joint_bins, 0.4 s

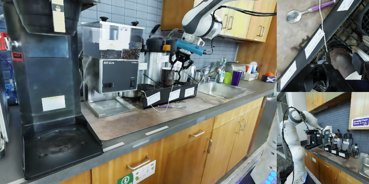R joints -7 -10 -6 -135 10 143 33, 547 -103 213, 34 5 -94, 75 59 30, 43. Camera -32 623 345, 75 -60 -29, -61 -79 6

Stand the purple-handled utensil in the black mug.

123 132 127 119 152 127 157 126
